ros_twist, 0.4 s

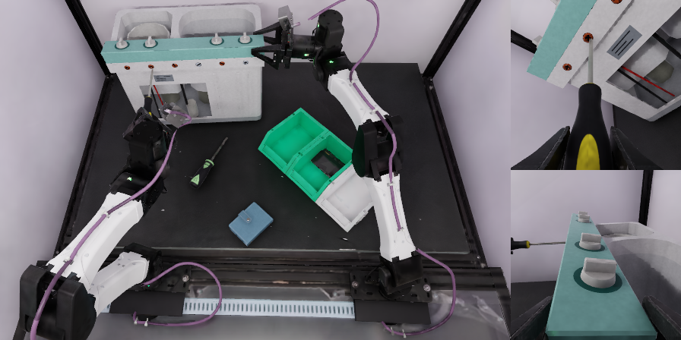R 540 51 311, 4 100 3, 100 -4 -1, 57. L 332 312 270, 92 35 -20, 3 -56 -83, 26. Camera -176 22 955, 47 3 -88, 4 -100 -1

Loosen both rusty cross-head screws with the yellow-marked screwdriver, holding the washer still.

right_twist: {linear: {x: 0.000, y: 0.000, z: 0.000}, angular: {x: 0.00, y: 0.00, z: 0.00}}
right_gripper: {position: 0.051}
left_twist: {linear: {x: 0.000, y: -0.002, z: -0.001}, angular: {x: 0.00, y: 0.00, z: 0.00}}
left_gripper: {position: 0.015}
